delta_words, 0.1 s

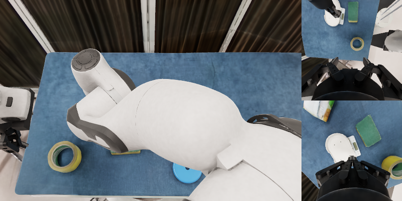R -146 766 287, 1 100 -1, -49 0 -87, 1. L -346 605 173, -1 100 0, 6 0 -100, 85. Camera 848, 0 92 39, 100 0 0

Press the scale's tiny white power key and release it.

R left 13 down 5 near 18 ccw 5 tipleft 1 close 1 L right 0
